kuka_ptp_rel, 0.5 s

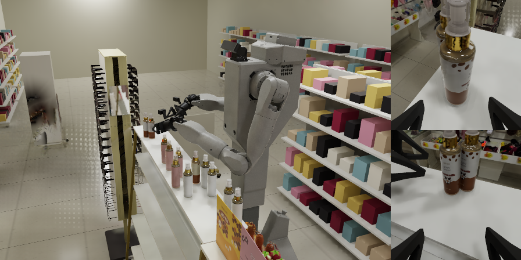R joints 44 -24 -42 130 -29 -29 40, 358 -434 102, 85 35 -39, 38 -93 -1, 64. L joints 19 2 -50 -101 12 43 11, 484 -307 86, 41 -83 -37, -89 -45 1, 67. Camera 959 1704 822, -32 -88 -34, -94 34 0

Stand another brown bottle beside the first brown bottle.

R: GRIP(65.0)
L: PTP_REL {A1 5.62, A2 -1.17, A3 -3.01, A4 8.97, A5 4.32, A6 -10.78, A7 1.72}
L: GRIP(68.4)
